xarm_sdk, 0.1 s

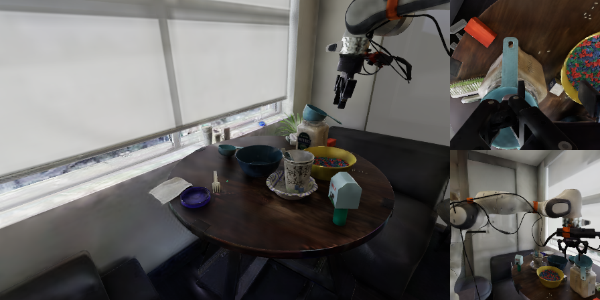R 606 -230 215, 12 5 -99, -57 82 -3, 62. Camera 307 623 401, 68 -62 -39, -69 -72 -6
arm.set_servo_cartesian([605.8, -230.3, 215.3, -178.4, 7.2, -145.3])
arm.set_gripper_position(595)

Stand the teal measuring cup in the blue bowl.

arm.set_servo_cartesian([632.8, -264.2, 224.1, -179.3, 6.5, -145.2])
arm.set_gripper_position(597)
